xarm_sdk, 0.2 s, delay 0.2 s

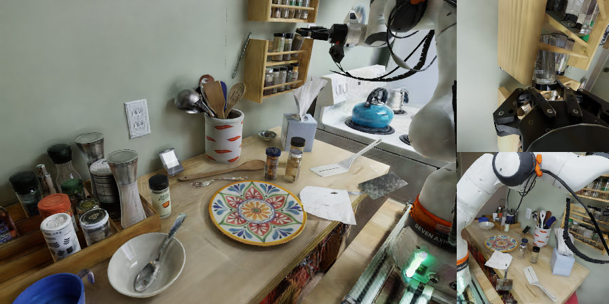R 643 -393 447, 76 64 1, -63 75 -17, 50. Camera 24 616 467, 64 -62 -46, -69 -73 3
arm.set_servo_cartesian([643.5, -393.4, 447.5, -85.3, 80.0, -45.2])
arm.set_gripper_position(477)

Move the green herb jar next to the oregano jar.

arm.set_servo_cartesian([665.9, -395.9, 439.1, -153.2, 81.4, -112.5])
arm.set_gripper_position(97)
